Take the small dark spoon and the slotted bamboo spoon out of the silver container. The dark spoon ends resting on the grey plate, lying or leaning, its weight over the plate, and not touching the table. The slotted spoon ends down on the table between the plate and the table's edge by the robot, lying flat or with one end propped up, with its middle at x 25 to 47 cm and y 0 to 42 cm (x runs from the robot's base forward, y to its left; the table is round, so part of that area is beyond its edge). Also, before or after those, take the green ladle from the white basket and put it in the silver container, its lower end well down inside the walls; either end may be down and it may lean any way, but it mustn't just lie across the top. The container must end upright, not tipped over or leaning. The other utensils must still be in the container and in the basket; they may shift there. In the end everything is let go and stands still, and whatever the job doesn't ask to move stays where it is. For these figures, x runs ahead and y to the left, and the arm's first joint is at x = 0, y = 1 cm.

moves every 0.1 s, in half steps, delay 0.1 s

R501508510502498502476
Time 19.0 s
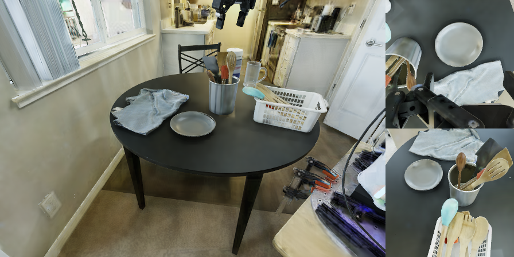C533 R527515401488598516425502434088e636441326

R500516522502494504476
R500536552507488509479
R500554580509482513490
R503580612511474517500
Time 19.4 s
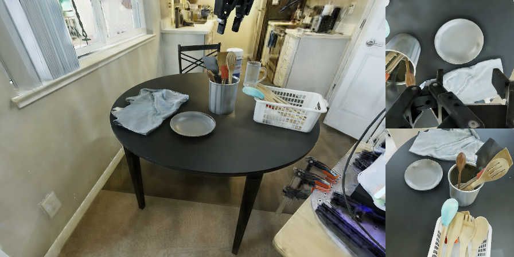C533 R526517405485597518427501432064e636441327

R503596632514468521500
R501606642514464525500
R502610646516464525500
R500608648518464525500
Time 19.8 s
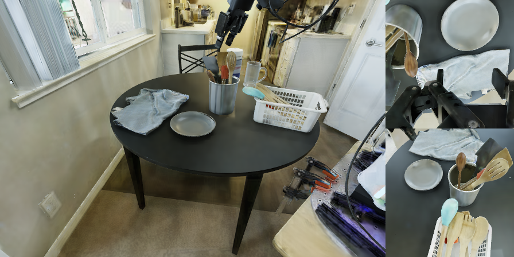C533 R527533427469593521440498420064e631441336

R496604645518464525500
R492574605515474517500
R488566595515476517500
R482540570513480513500
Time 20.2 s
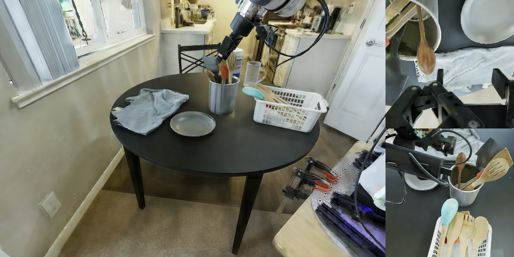C533 R528547443458588522451498413064e624443347

R478542580515478517500
R484534576513482515500
R487544585516482519500
R489554591518482521500
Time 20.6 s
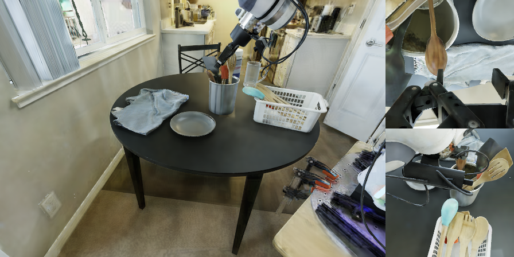C533 R528554451449583522459499409064e618446355

R488546579518486521500
R487538565515490517500
R483518543511494511500
R482502528509496507500
